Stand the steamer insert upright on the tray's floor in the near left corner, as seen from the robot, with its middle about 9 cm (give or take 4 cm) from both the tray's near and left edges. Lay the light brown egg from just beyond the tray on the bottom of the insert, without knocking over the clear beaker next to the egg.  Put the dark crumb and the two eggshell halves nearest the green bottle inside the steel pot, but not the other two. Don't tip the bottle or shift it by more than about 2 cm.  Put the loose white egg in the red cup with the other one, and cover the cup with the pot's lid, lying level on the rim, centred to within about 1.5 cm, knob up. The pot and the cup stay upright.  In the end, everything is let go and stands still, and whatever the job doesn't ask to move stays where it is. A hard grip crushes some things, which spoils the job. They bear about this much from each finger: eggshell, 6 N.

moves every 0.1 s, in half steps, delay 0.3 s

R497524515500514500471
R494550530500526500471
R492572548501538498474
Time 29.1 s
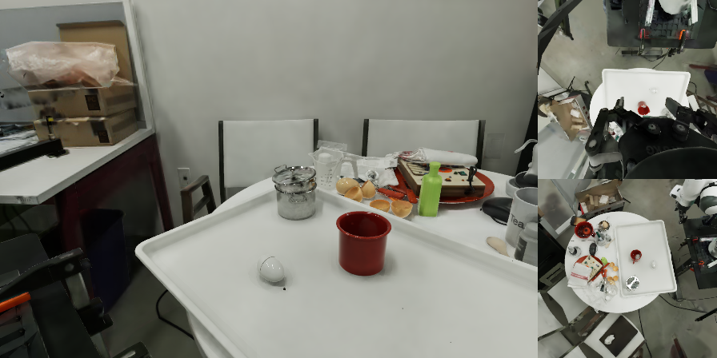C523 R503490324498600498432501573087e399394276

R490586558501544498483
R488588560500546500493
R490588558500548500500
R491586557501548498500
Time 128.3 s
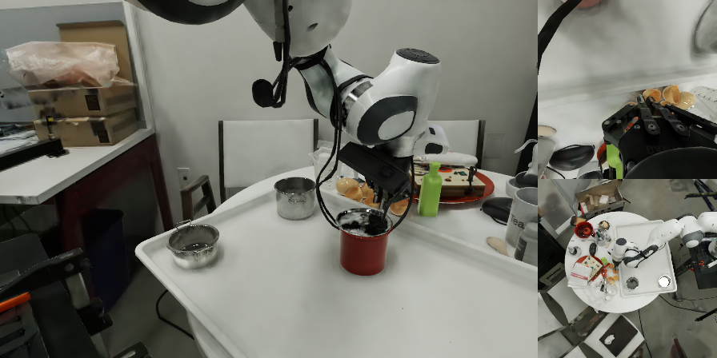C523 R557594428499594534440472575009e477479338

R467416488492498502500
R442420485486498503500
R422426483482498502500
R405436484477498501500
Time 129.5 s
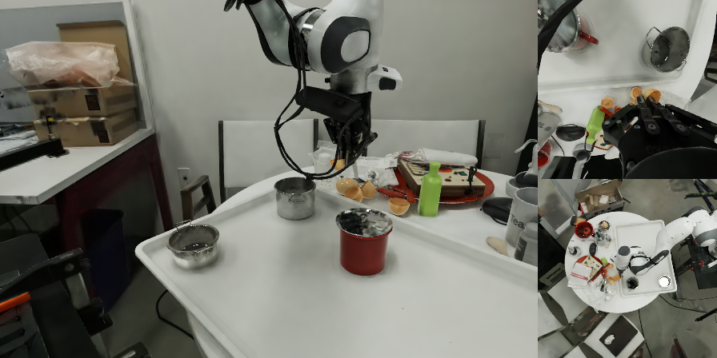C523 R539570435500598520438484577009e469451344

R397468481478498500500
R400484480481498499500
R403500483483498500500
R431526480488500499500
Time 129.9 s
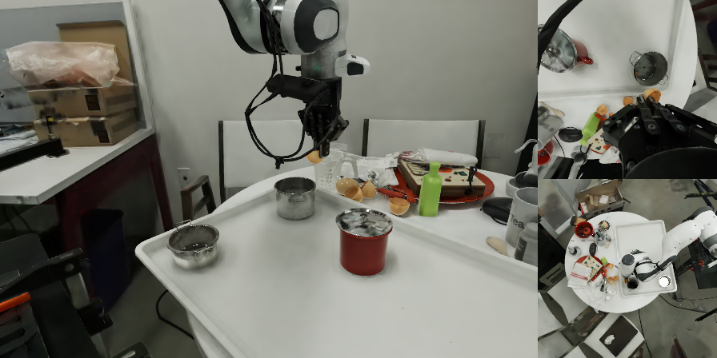C523 R523565436499600508438493578009e461442348

R460546477493500500500
R482560476
R498570482
R502576489
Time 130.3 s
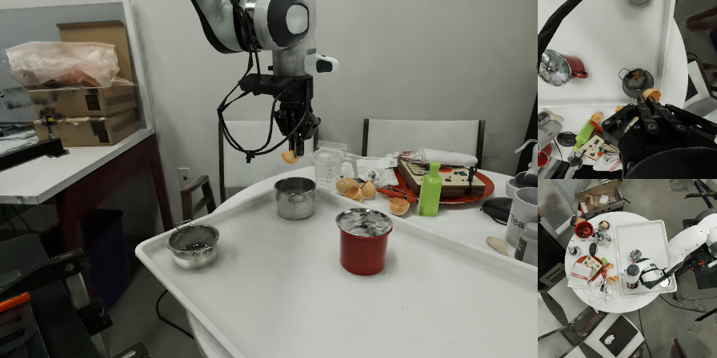C523 R510566436500600501437499578009e455439351

R501578498
R502558504
R504550508
R506542509
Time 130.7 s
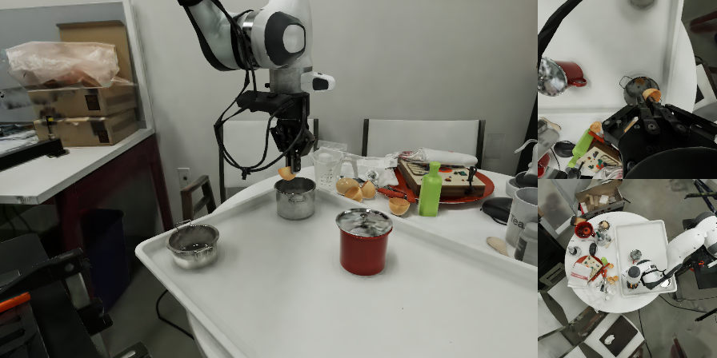C523 R509575433499600498438501578009e455442353

R506538509
R506536509
R506528509
R506524509
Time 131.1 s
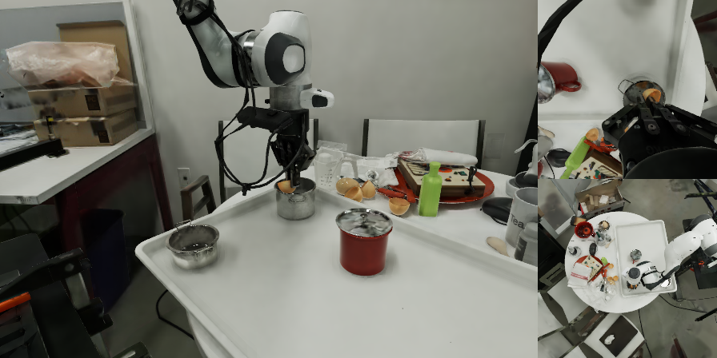C523 R509582432499600498438501578009e456447354

R506524509
R504524508
R504526508
R504528508
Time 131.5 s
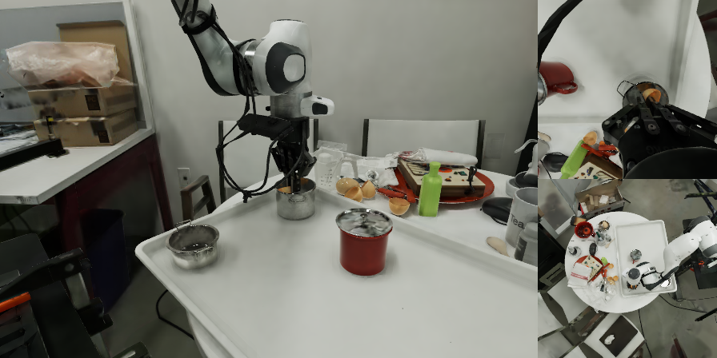C523 R509585432499600498438501578009e456449355

R504522508
R504516508
R504510508
R504506508
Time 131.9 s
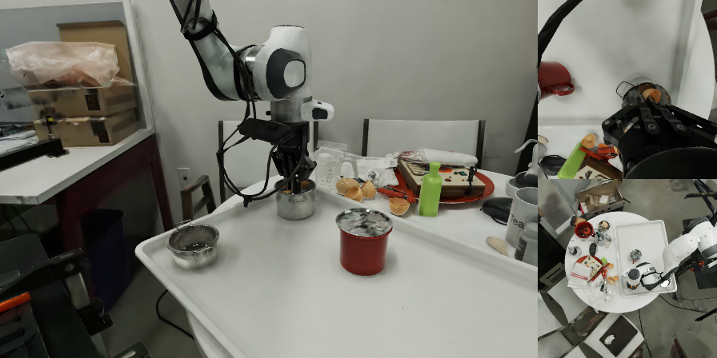C523 R509587433499600498438501578009e457451355

R504506505
R502504501
hold
hold
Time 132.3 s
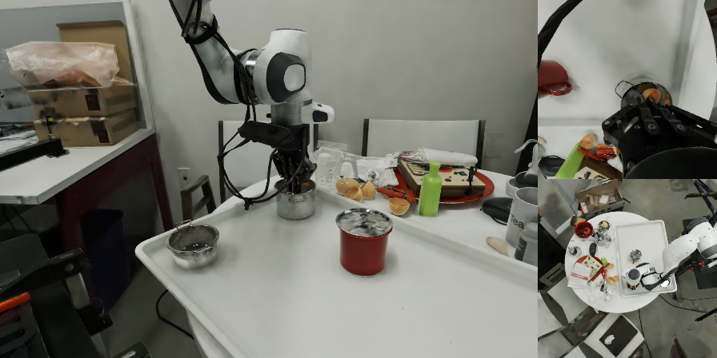C523 R509589433500600499438500578009e457453355

hold
hold
hold
R498500499500498500510
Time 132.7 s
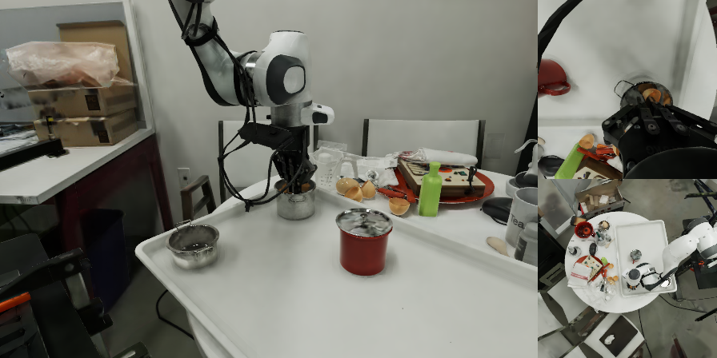C523 R509589434500600500438500578009e457453356

R498500499500498500510
R498500499500498500508
hold
hold
hold
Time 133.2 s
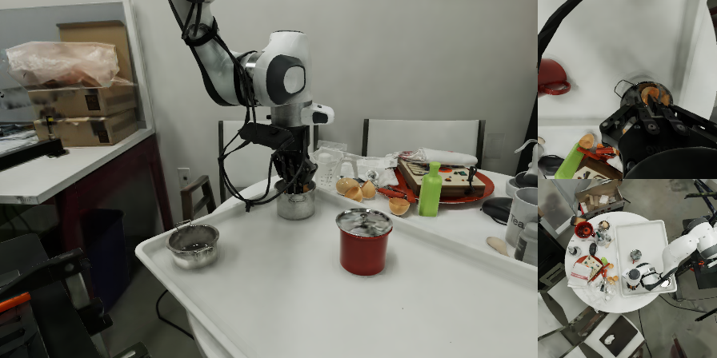C523 R509589434500600500437500578020e457453356

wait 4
R498470499
R498442499
R505416496502502501500
R510398490
R533410476503512502500
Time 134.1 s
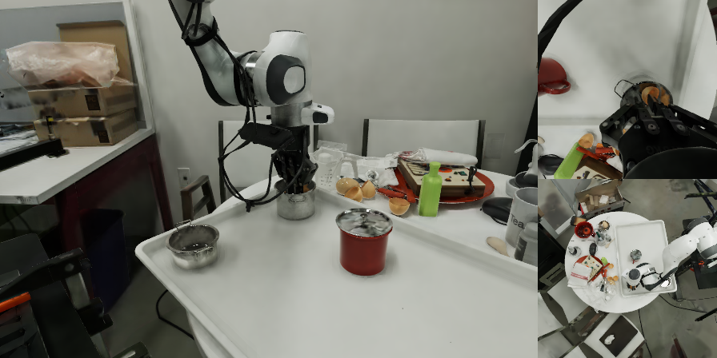C523 R509589434500600500437500578020e457453356

R551428464506520502500
R565456457509528501500
R572474457513534502500
R576488467517538500500
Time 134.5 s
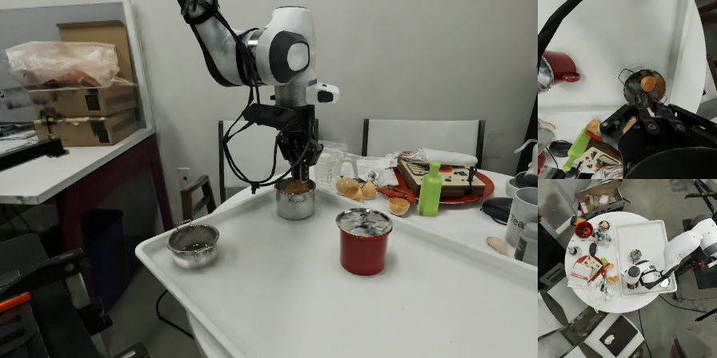C523 R514578435503600503438499579020e457447353

R577494472518540498500
R576496477518540498500
R578500481518540498500
R579506483520540499500
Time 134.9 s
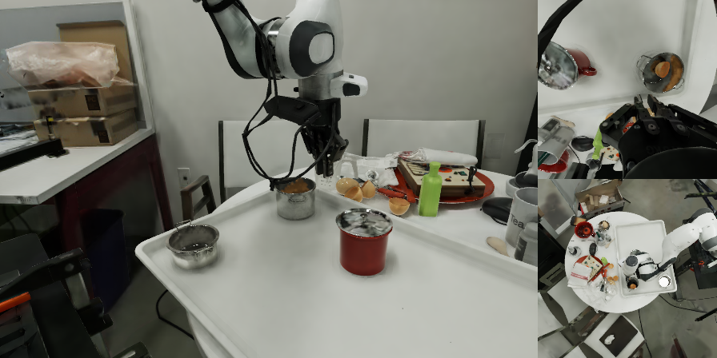C523 R528574429505599509449495586020e461444349

R583512484520540499500
R587518489521540497500
R592520492521540497500
R565516503516530498500
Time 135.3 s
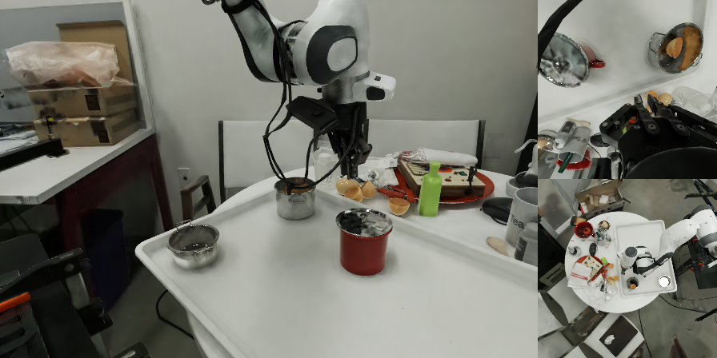C523 R540574424510598516464489593020e465445345

R562518506514528500500
R555518511514526500500
R557518512514526500500
R545516511512520501500
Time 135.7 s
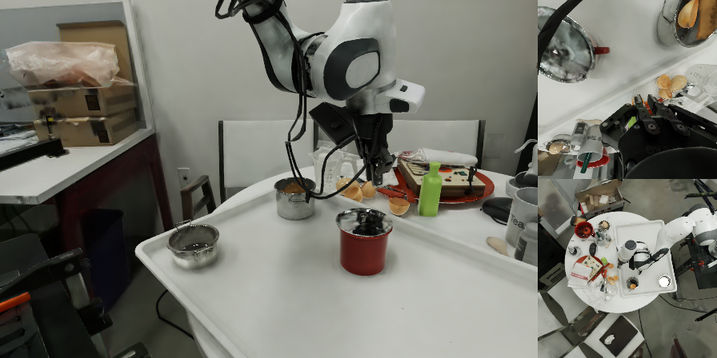C523 R551576420515597521477483596020e469449343

R540518513510518500500
R533518515509516501500
R530518516509514501500
R529518515509512501500
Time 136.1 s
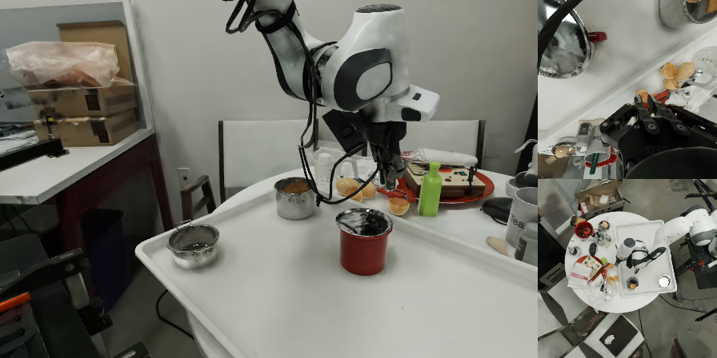C523 R558578419518595524485479597020e471453343

R527516514509512501500
R525516512506512502500
R524514514508512503500
R522512515506512502500
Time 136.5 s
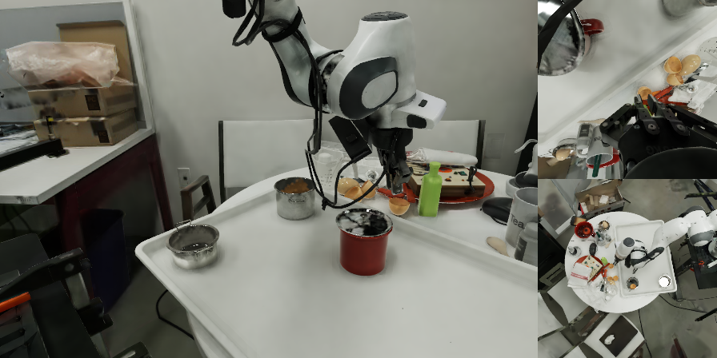C523 R562580419520595525489476597020e472458342

R517510514506510502500
R513506513506508502500
R508504513505508503500
R507502512505508503500
